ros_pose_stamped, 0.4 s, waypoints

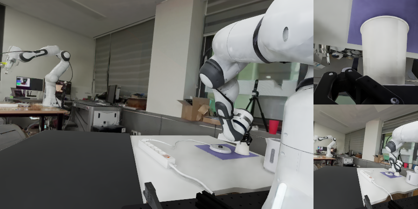R 644 -499 73, 22 -73 -65, 94 34 -5, 84. Camera -168 338 311, 96 -27 -4, -27 -96 10
pose: {position: {x: 0.6444, y: -0.4988, z: 0.0730}, orientation: {x: 0.513, y: 0.748, z: -0.261, w: 0.329}}
gripper: {position: 0.0841}

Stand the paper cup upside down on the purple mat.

pose: {position: {x: 0.6389, y: -0.4816, z: 0.0930}, orientation: {x: 0.515, y: 0.747, z: -0.264, w: 0.327}}
gripper: {position: 0.0879}
